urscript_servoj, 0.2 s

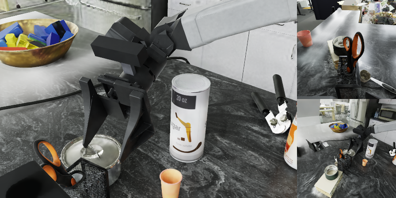R joints 3 129 107 -35 -65 -53, 505 162 126, 19 91 -36, 98 -21 -1, 74. Camera 287 567 488, 28 -82 -50, -94 -33 0
servoj([0.0472, 2.2509, 1.8670, -0.6022, -1.1267, -0.9272])
rq_move(0)

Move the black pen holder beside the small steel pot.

servoj([0.0368, 2.1980, 1.8785, -0.6063, -1.1454, -0.9298])
